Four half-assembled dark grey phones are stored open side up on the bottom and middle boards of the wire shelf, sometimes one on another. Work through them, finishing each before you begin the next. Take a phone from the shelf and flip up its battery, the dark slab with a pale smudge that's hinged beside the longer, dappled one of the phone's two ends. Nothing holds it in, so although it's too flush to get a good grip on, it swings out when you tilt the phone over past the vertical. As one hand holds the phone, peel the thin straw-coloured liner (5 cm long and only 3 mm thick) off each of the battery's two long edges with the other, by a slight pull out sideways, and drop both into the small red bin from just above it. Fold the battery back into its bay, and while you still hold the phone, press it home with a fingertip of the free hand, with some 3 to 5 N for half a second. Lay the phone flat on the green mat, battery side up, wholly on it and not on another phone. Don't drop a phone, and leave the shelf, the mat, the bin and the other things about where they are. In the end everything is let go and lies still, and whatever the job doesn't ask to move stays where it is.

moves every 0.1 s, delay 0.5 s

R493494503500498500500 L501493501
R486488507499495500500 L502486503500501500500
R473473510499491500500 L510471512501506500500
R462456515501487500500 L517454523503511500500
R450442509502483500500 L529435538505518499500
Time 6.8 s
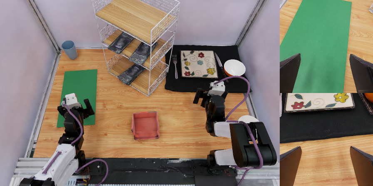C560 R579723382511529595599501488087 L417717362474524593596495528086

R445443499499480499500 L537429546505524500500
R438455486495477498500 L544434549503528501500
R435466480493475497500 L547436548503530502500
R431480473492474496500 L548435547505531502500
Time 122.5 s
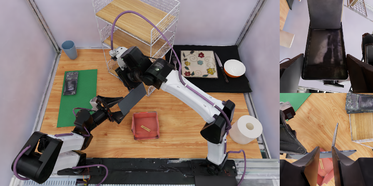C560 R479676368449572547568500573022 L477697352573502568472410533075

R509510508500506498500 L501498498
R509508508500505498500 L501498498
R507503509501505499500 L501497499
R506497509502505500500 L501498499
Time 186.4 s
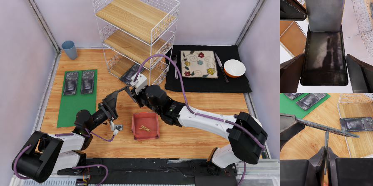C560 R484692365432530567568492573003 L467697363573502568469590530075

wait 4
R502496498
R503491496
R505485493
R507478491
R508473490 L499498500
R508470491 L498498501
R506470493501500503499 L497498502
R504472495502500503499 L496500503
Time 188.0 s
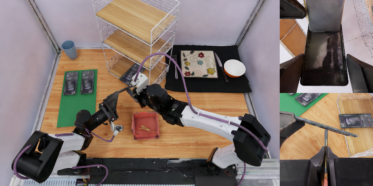C560 R487691364433534566568492573001 L468696362575501566471590532075

R499474499504501506499 L501503499
R499475500504501506499 L502502499
R498480500503501505499 L502502499
R498489500502500503499 L502501499
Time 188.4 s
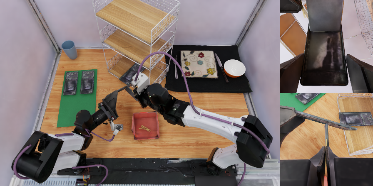C560 R488690363434536566568491573001 L467696363573501568470590531075

R497496500 L502499499
R498501500
R498501500
R499502500 L501499499
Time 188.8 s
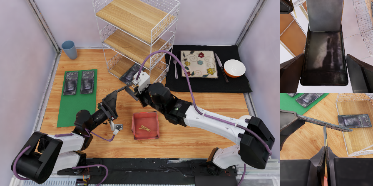C560 R488686363433533567569492572001 L467697363573502569470591530075

R499502500 L501498500
R500503500
R500504500
R500504500
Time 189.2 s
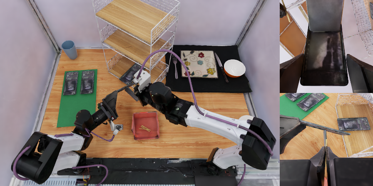C560 R488683362433531567569492572001 L467697363573503569469591529075

R500505500
R500505500
R505508494497499498499
R510510489496498496499
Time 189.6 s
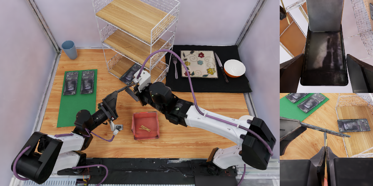C560 R487683363432529568569493572001 L467697363573503568470591529075

R519518478493496493499
R528524467490493490499
R530538458486490488499
R528550454483488485499
R518568457481488484499
R509579460480488482499
R503577466482489484499
R500570472484490486499
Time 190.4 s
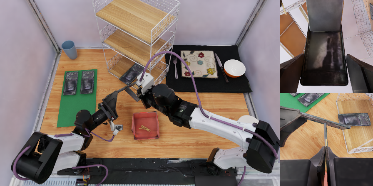C560 R492685358432534565567493574001 L467697363573503568470591529075

R500557478487492489499
R500545482489493492499
R498530486492494495499 L500494499502500498490
R498521489494495497499 L499488499503500495490
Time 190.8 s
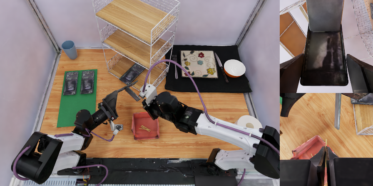C560 R497699348432550554559495580001 L467697363573502568470591530075

R499515491496496499499 L498479498504501490490
R500512492497497499499 L498471497505501486490
R501511493497498499499 L498474497500502483490
R501509493497498498499 L498480498495503482490
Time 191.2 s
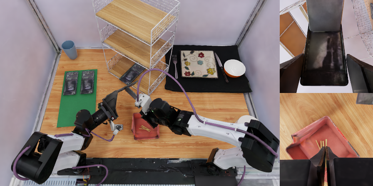C560 R498715343436564543554497584001 L467697363573502568470591529075

R502509494497498498499 L499492499487504480490
R502510494497498498499 L499499500482504479490
R503509494497499498499 L500505501476505476490
R503508496497499498499 L501510501471506473490
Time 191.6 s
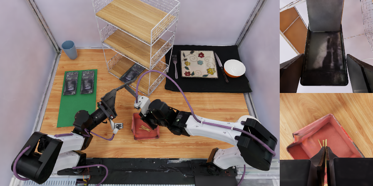C560 R497717342435564541552498585001 L467692363573494568477592532075

R502504497 L502516501465506470490
R501502498 L503521500460507469490
R502501499 L504521500464506473490
R502501500 L504520499469505478490
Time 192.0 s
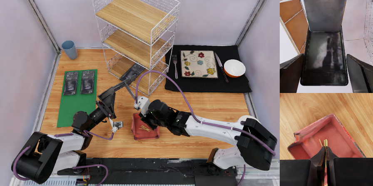C560 R497718341435565540551499586001 L467689363574488566495597523075

R502501500 L503516499479503486490
L502513500486502493490
L501511500491501497490
L501510500494500499490
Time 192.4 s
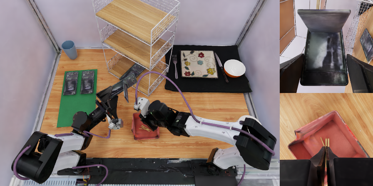C560 R497719340435566538551500586001 L467692363574487566523597494075

L500509500495500500490
L500509500496500501490
R499499501 L500508500496500501490
R499499501 L500506500
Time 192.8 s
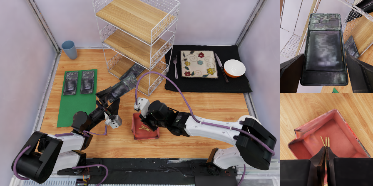C560 R497720340436567538551500586001 L467694363574487566537590477075

L500504500
R499499501
hold
L500498500
